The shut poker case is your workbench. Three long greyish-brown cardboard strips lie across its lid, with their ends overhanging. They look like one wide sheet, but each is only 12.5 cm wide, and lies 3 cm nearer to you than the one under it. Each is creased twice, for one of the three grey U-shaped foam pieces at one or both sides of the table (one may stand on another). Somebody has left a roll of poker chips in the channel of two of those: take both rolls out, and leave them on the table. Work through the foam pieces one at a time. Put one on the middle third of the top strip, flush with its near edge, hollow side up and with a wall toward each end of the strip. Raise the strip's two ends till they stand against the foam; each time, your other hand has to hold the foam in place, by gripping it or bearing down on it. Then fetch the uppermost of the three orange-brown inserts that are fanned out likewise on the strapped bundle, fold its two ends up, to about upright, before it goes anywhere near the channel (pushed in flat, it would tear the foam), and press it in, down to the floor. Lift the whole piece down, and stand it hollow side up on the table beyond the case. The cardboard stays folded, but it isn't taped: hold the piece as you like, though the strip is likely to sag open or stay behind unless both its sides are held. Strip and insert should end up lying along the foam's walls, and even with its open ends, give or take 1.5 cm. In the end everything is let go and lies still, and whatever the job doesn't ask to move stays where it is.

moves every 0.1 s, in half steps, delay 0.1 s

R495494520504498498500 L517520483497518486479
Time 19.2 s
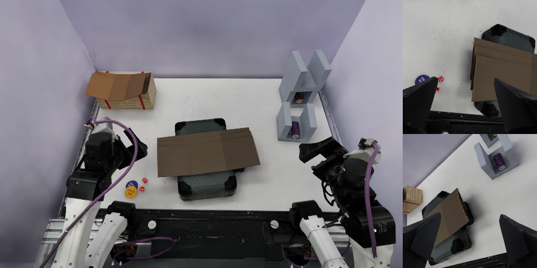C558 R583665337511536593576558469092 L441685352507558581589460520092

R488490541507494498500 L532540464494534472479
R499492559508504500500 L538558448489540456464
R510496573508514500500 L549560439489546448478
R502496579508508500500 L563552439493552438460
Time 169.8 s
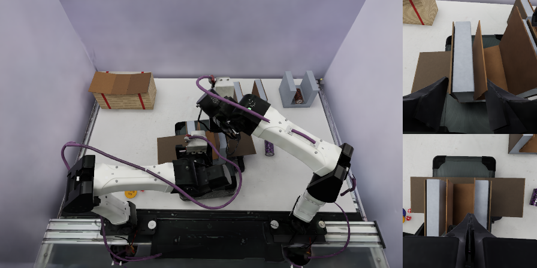C558 R511669368486570570599508512000 L492687355493526596600501507058

hold
hold
hold
hold
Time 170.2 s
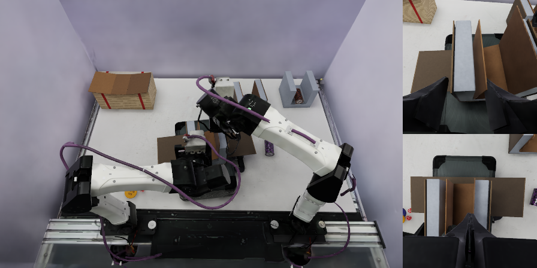C558 R511669368486570570599508512000 L492687355494527596600500507058

hold
hold
L499500501501500501462
L499500501501500501462
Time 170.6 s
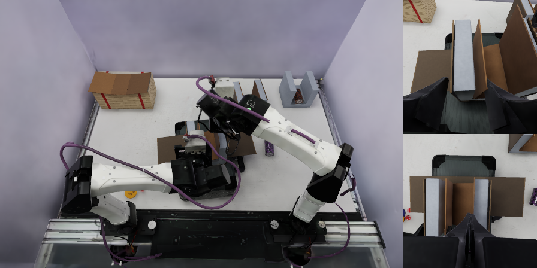C558 R511670367487571570599507512000 L492687355494527596600500507048

L499500501501500501472
L500500500500500500493
L501500501501500499493
L501498501501500499493
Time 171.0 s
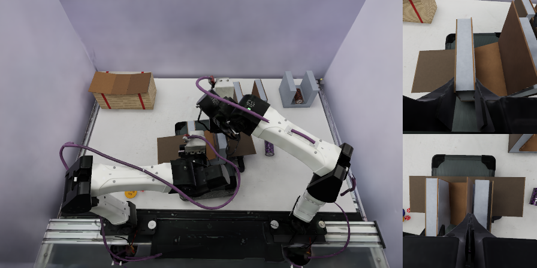C558 R511670367487571570599507512000 L492687355494527596600501506027

hold
hold
hold
hold
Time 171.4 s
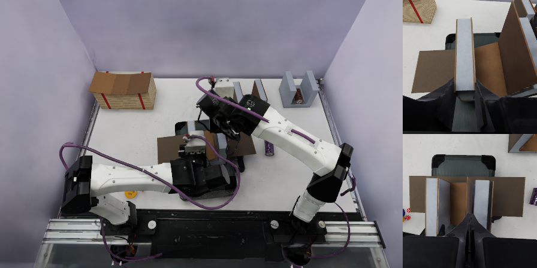C558 R511670367487571570599507512000 L492687355494527596600501506027

R497504503501504501500
R493508504501506501500
R490514505501506501500
R489518506501506499500
R492516509501506499500
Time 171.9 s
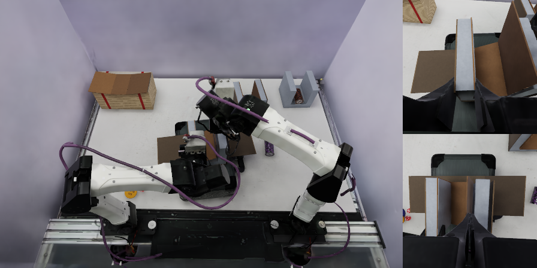C558 R511671367488571569599507510000 L492687355494527596600500506027

R490510510504506498500
R489510509506504500500
R488514510506504503500
R488520510506502503500
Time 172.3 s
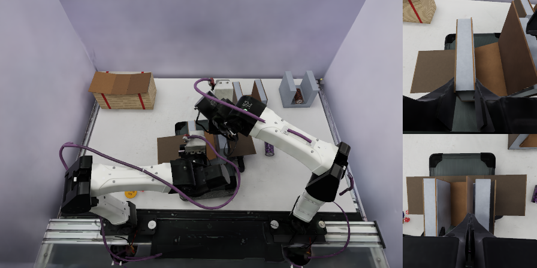C558 R511674368489572569599507508000 L492687355494527596600500506027

R489518509506502503500
R490514507507500504500
R493508507509500505500
R496506507509500505500
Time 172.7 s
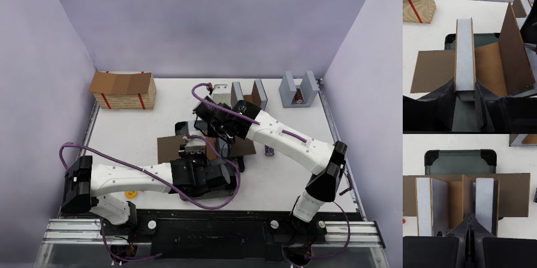C558 R510680368491573568600505508000 L492687355494527596600500506027

R497498506509500505500
R502496504509500505500
R506498503507502504500
R506494503507502504500
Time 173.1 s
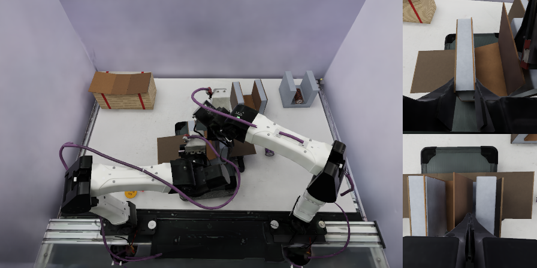C558 R510683368491573568600505508000 L492687355494527596600500506027

R504488504507500504500
R504488504506500503500
R506486503
R506486503
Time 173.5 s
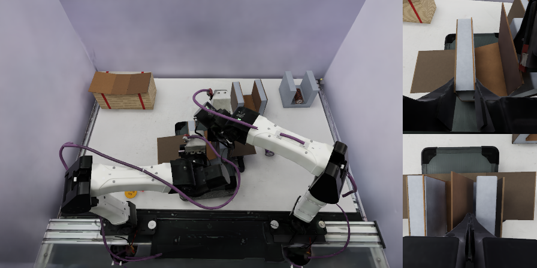C558 R510684368490572569599506508000 L492687355494527596600500506027

R504486501
R504486501
R504488501
R504492504
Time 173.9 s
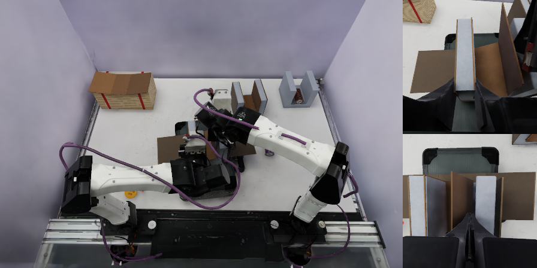C558 R511682368489571569599507508000 L492687355494527596600500506027

R502498504
hold
hold
hold
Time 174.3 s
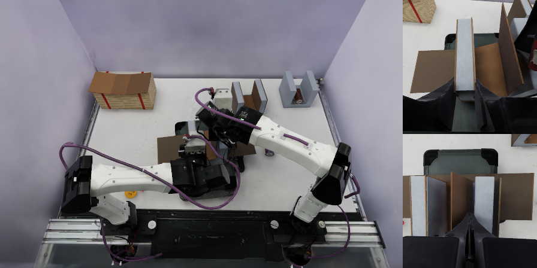C558 R511682368489570570599507509000 L492687355494527596600500506027

hold
R508486497497502494500
R515472493495502490500
R517454491494502489500
R517444491493502490500
R510464493487502485514
R503484491481502476512
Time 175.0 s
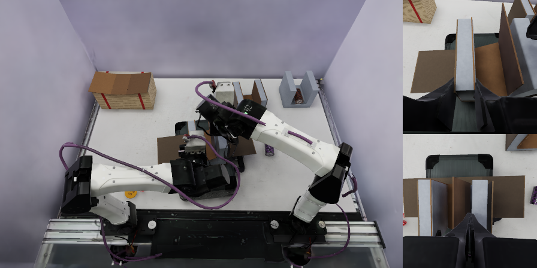C558 R512672368490570571600506508001 L492687355494527596600500506027

R494502494477500472524
R491510495475500468513
R484510496478500477519
R476504499484500485510
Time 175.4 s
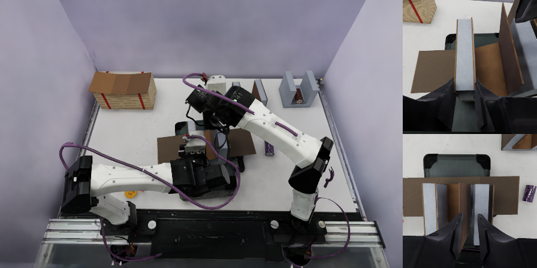C558 R508670371499575566600495507027 L492687355494527596600500506027

R476512499491500495507
R476520499496500502500
R487532493
R488536492
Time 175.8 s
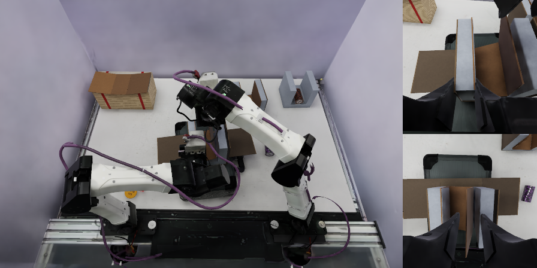C558 R506673373502577564599492508034 L492687355494527596600500506027

R495528490497500506500
R498514490500500508500
R508498488502500510489
R517492488500500508488
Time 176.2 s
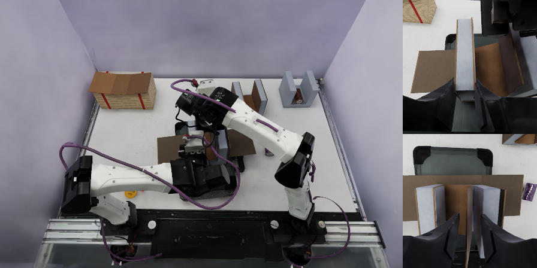C558 R507680372504578562599489508032 L492687355494527596600500506027

R514488491499500507491
R507486493499500507500
R498490493499498507500
R498494493497498506500
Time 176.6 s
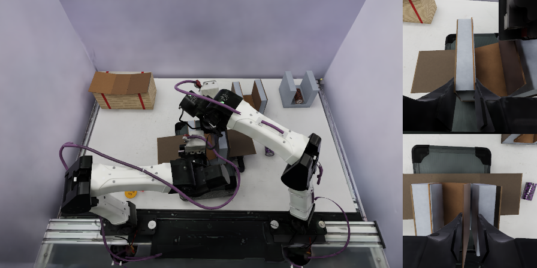C558 R508679371503578563599490508023 L492687355494527596600500506027

R498494493
R500492492
R498492493
R498494493
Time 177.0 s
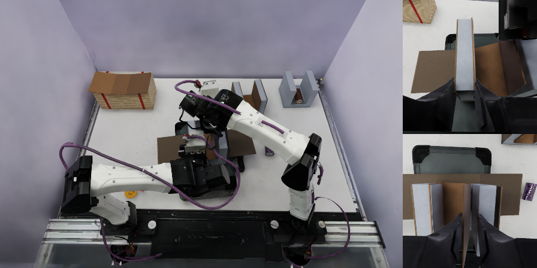C558 R508679371502577563599491508023 L492687355494527596600500506027

R498498496
R498502496
hold
R499502499500500500478
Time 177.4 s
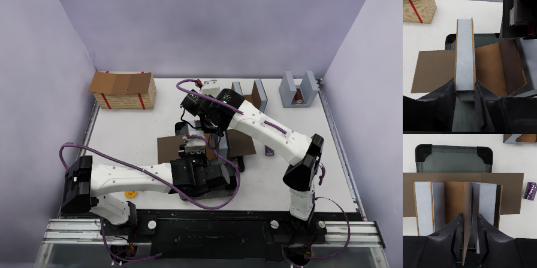C558 R508678370500578562599493509023 L492687355494527596600500506027

R500502500500502500478
R500502500500502500486
hold
hold
